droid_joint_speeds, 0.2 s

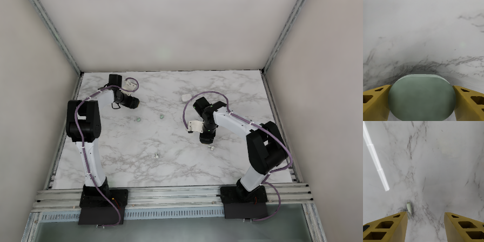R joints 31 96 65 -55 0 -51, 264 -155 64, 5 2 -100, 98 -17 5, 41. L joints -3 125 87 -23 11 22, 512 237 19, 44 -23 -87, -47 -88 0, 60. Camera -147 -17 938, 50 -2 -87, -3 -100 1

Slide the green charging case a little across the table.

[-0.03, -0.05, -0.15, 0.02, 0.00, -0.18, 0.56, 0.00, 0.00, 0.00, 0.00, 0.00, 0.00, 0.42]
